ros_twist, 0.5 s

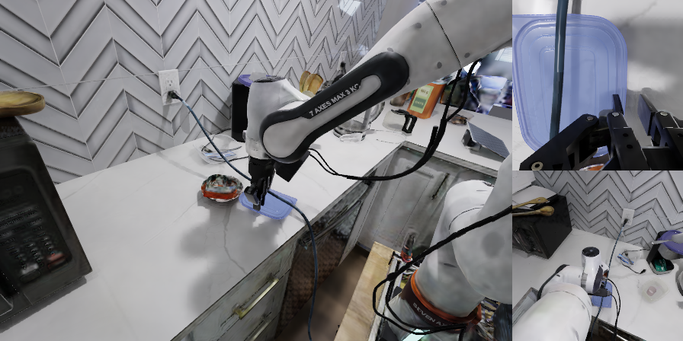R 455 56 40, -2 0 -100, -14 99 0, 22. Camera 163 511 504, 47 -69 -55, -80 -60 7

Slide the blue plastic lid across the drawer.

twist: {linear: {x: 0.000, y: 0.001, z: -0.026}, angular: {x: 0.00, y: 0.00, z: 0.00}}
gripper: {position: 0.022}
